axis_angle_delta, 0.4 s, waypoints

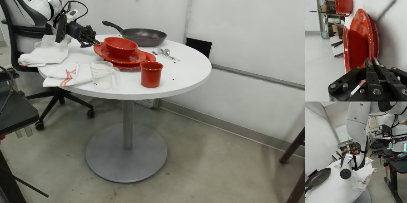R 626 13 66, 31 -87 -38, -15 35 -92, 7. Camera -1 -801 357, 70 50 -52, 62 -78 7

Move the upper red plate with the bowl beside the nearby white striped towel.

position: 0.3 -1.0 3.4; rotation: -0.84 -0.53 -0.11 4.8; gripper: 0.0
